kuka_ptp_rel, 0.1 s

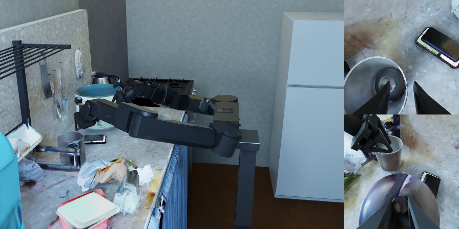R joints -86 28 61 -98 -77 -24 61, 657 -20 189, 63 57 -52, 67 -74 1, 23. L joints 111 -29 -107 66 105 -1 -51, 763 133 147, 56 -33 -76, -59 -80 -8, 35. Torso joints 120. Base. Camera 101 1727 822, 14 -93 -34, -99 -15 0

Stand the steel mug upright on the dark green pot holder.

R: GRIP(0.0)
L: PTP_REL {A1 -0.29, A2 0.00, A3 0.00, A4 0.00, A5 -0.16, A6 0.11, A7 0.40}
L: GRIP(33.6)
